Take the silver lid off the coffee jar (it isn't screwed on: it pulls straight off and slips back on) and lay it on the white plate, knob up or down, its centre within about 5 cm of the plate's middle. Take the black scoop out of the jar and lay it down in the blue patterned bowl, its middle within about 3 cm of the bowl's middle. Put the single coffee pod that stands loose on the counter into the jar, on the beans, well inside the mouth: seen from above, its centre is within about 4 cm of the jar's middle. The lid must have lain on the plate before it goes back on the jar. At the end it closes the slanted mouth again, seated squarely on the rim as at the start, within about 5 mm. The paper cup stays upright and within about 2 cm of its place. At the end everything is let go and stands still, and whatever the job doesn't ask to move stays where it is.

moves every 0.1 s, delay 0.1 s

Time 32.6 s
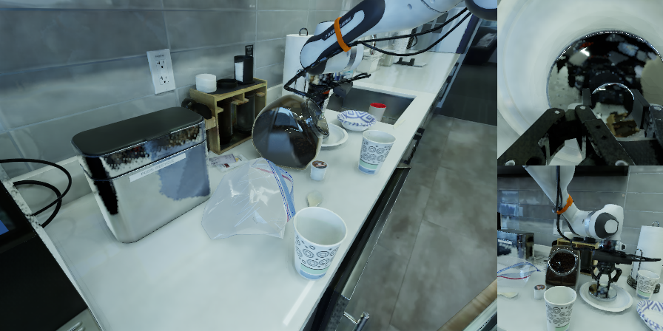C533 R564596457501600500450500413043e605487353

hold
hold
hold
hold
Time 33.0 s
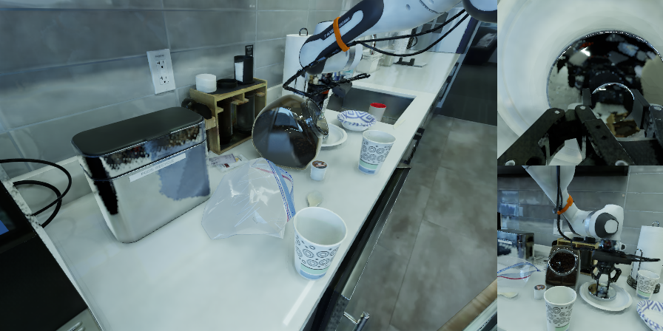C533 R564596457500600500450500414043e604487353

hold
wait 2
R503500500
R505500500
R509501500
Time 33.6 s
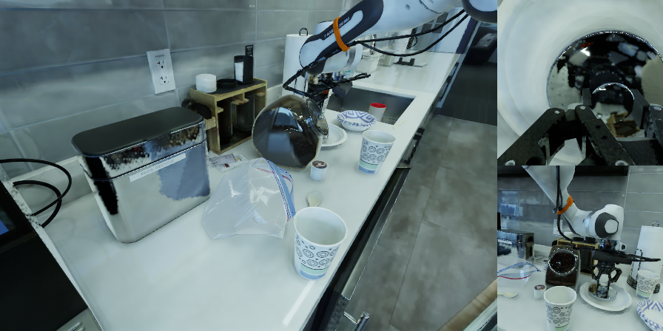C533 R564596458501600500449500414043e604487353

R511501500
R510502499
R509502498
R506502497
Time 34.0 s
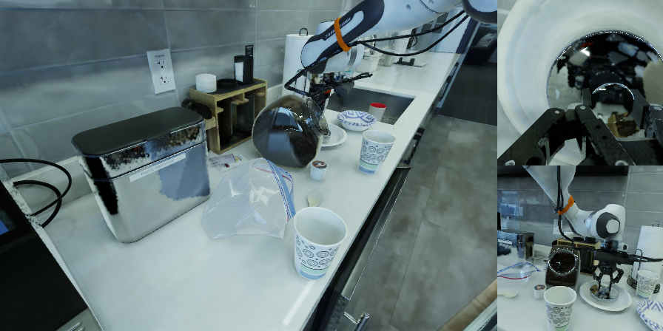C533 R566596458501600500448501414043e605487353

R505501497
R504501497
R504501497
R503500498
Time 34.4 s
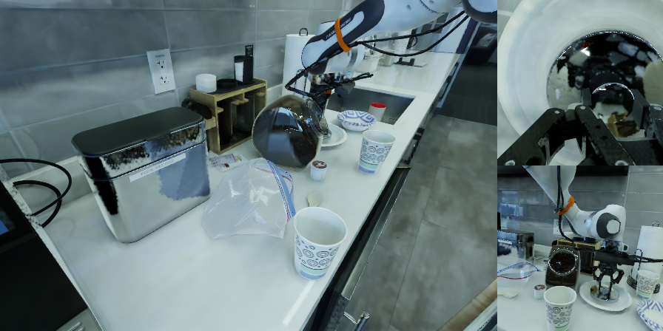C533 R567596458501600500449500414043e605487353

R502500497
R501500497
R500500497
R499500498
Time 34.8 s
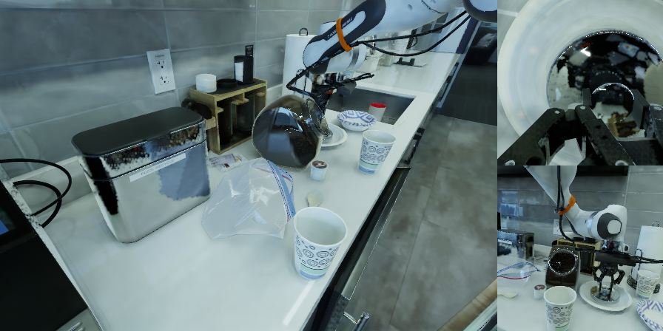C533 R568596458501600499450500414043e605487353

R498500498
hold
hold
hold
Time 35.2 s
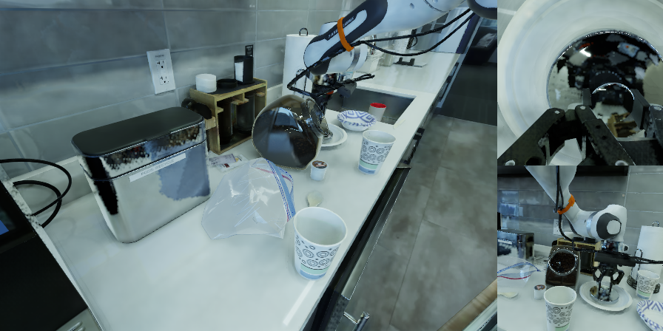C533 R568596457500600499450499414043e606486353

hold
R501499502
R501499502
R501499502
R501499502500500500515
R501500502500500500515
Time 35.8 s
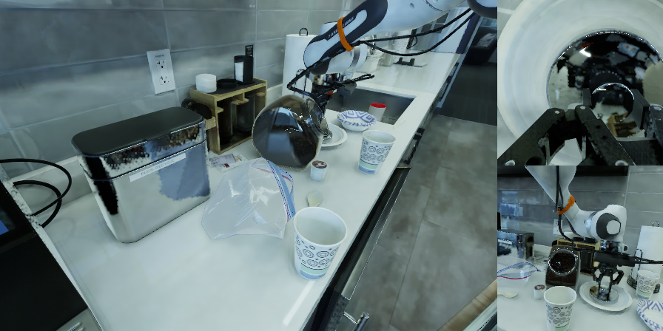C533 R568596457500600499450499414043e606486353

R500499502500500500515
R500499501500500500510
R499489501
R499479501
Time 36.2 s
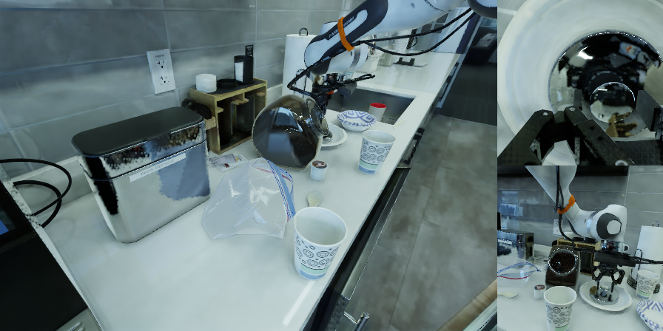C533 R568596458500600500450500414058e606485353

R508458496501497502500
R518441490502495504500
R534434474503490509500
R546434459504487514500
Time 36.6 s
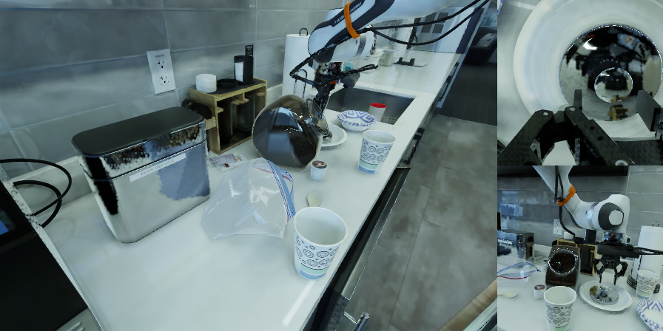C533 R570582459496600504454502411058e611478347

R539441438506483519500
R528448424508481522500
R503460411509481522500
R484469405509482522500
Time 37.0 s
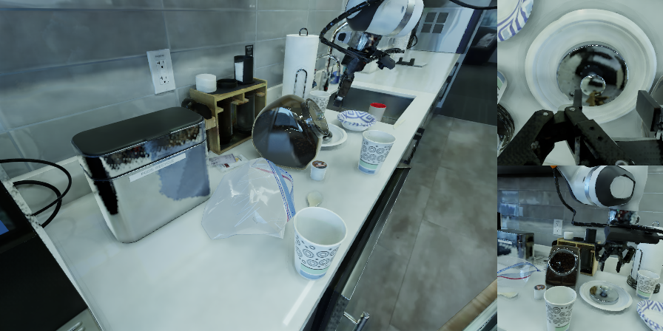C533 R580564446475596509471501404058e623462331

R469479406509483520500
R463485411508484518500
R464493424507487515500
R466499437507489513500
